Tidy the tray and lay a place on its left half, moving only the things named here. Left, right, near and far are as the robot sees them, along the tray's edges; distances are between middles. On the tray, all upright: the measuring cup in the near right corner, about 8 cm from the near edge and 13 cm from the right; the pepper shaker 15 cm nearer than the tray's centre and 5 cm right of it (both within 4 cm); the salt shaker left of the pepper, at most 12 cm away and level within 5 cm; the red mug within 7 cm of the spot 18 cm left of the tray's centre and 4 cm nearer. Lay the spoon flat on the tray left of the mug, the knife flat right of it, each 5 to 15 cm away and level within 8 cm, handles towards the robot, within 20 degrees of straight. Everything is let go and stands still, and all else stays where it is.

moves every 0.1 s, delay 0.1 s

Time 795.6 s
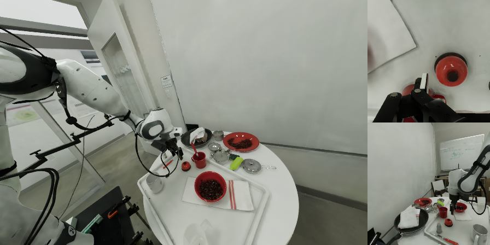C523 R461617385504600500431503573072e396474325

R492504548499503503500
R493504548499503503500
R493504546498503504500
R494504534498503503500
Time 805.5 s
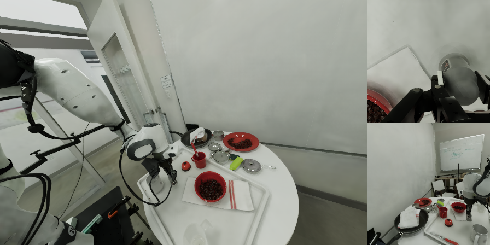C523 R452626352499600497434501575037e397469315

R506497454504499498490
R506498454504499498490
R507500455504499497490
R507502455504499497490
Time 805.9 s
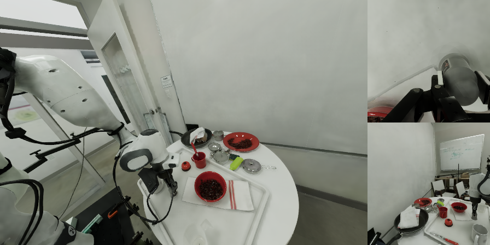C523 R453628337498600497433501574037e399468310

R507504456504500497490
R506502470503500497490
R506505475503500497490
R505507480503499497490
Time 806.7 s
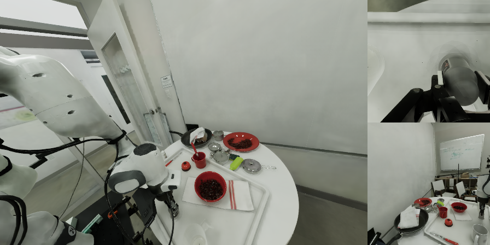C523 R453633318498600498433500574037e405469305

R507512495502499497490
R507511497502500497490
R507511498502500497490
R508510499502500497490
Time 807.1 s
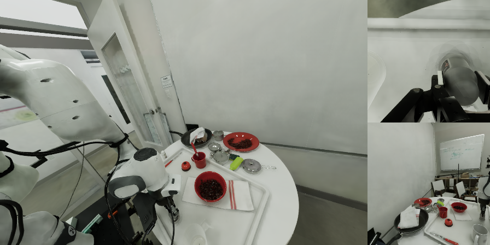C523 R453636316498600498433500574037e408471305

R509510501502500497490
R510510501502500497490
R511507501502500497490
R511504501503500497490
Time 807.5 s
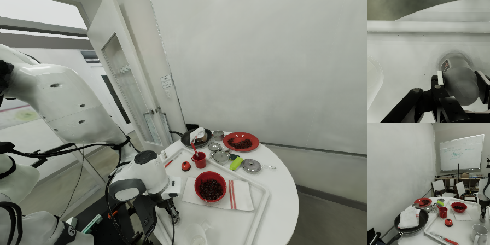C523 R452639316498600498433500574037e410473305

R511502501503500497490
R511500501502500497490
R511500501502500497490
R510500501502500497490
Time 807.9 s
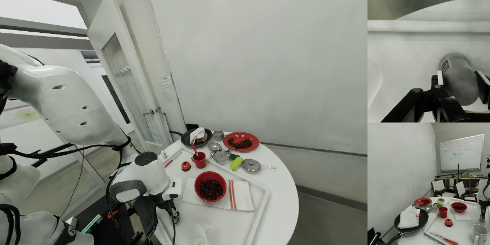C523 R453639316498600499433500574037e411474305

R508500501
R505501500
R503501499
hold
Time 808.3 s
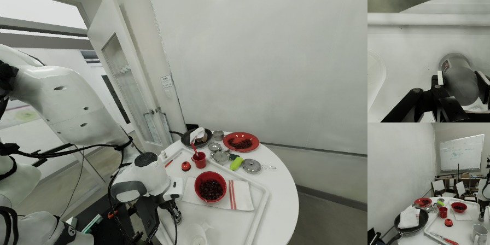C523 R455639316500600500433500574037e412474304

hold
hold
hold
R499500500500500500528
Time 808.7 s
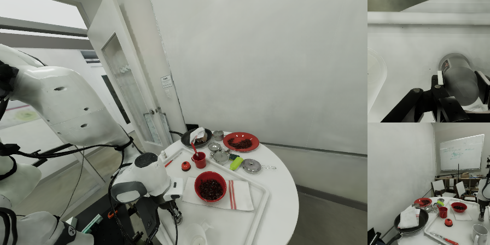C523 R455639316501600500433500574037e412474304

R499500500500500500528
R499500500500500500528
R499500500500500500520
R499499500500500500511
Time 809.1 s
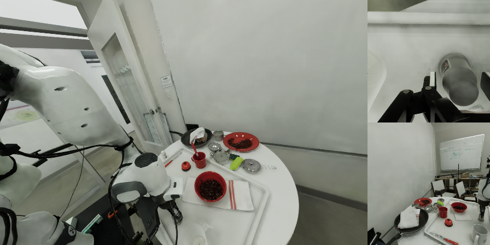C523 R455640316501600500433500574058e412474304

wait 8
R500494500
R500488500
R499478501
R498469502
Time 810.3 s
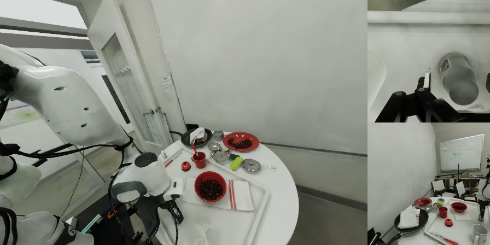C523 R456639317501600501433500574065e412474304

R495461510
R491456518
R488458530499499502500
R485462537
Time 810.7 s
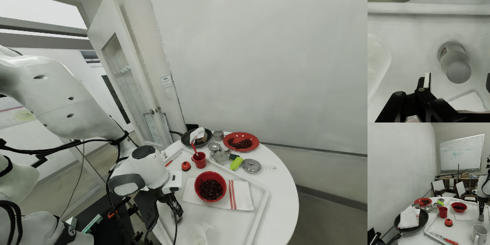C523 R457631319502600501432501574065e405469304

R483470542
R483477542
R484484542498500502466
R486488542498500502466
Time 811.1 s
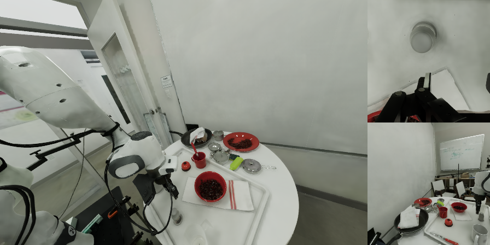C523 R453623333502600502431500572063e396465305

R488492543498500502469
R489494545498500502479
R489496546497500502489
R489499547497500502500
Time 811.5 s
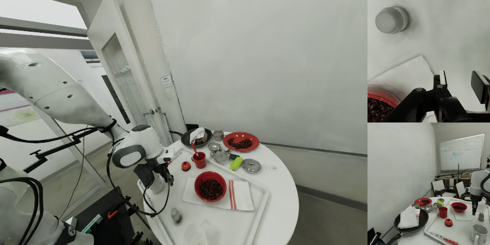C523 R449621346502600503430499571031e393465308

R490502547497501502500
R490505547497501502500
R491507547496500502500
R491508547496500502500
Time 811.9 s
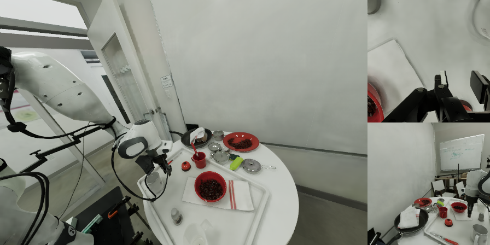C523 R446620360502600504429498571031e391466312

R491509548496500501500
R492509547496500501500
R492510547496500501500
R492510547496501501500
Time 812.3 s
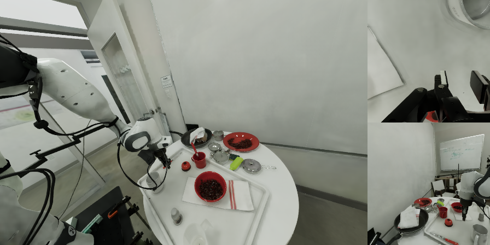C523 R442621374501600504428498570031e392468318

R492510547495501501500
R492510547495500501500
R492510548495500500500
R493509546496500500500
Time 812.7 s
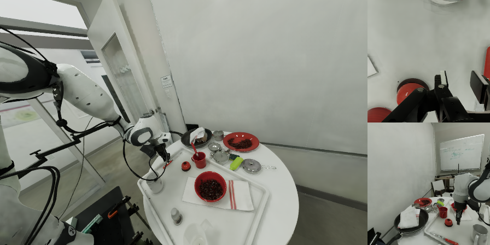C523 R439622388500600504428497569031e392472325

R496509533495501500500
R497508528495501500500
R499507523495501500500
R499506522495501500500
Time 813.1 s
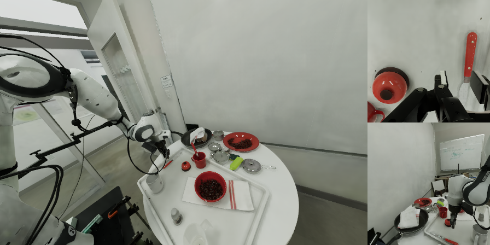C523 R436624399500600504427497568031e392475330

R499505520495501500500
R499505515495501499500
R499505512496501499500
R499505509496501499500
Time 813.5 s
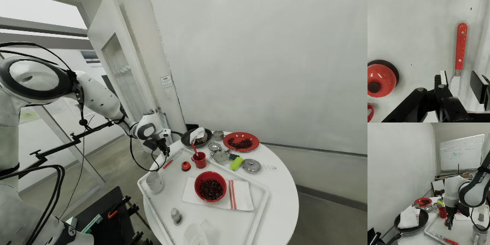C523 R436624405500600504427497568031e392477333

R499504509495501499500
R499504509495501499500
R499504510495501499500
R499504508495501499500
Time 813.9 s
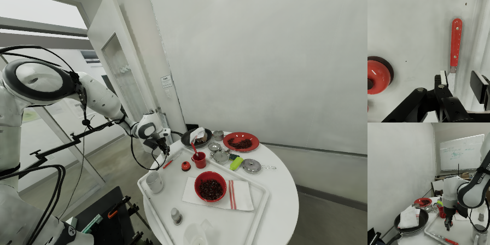C523 R435624408500600504427497568031e392479334

R500504505495501499500
R501504501495501499500
R501504499495501499500
R501504498495501499500
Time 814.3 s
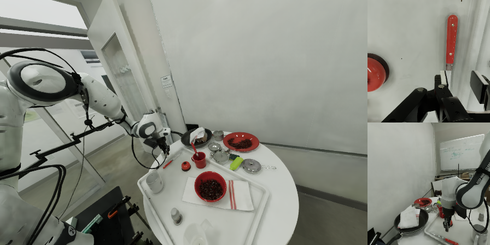C523 R435624410500600504427497568031e392479335

R501503498495501499500
R502503499496501499500
R502502500
R502501500
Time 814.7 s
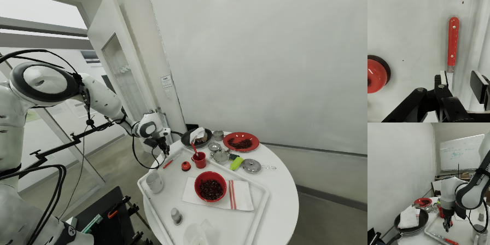C523 R435625410500600501427500568031e392480336

hold
hold
hold
hold
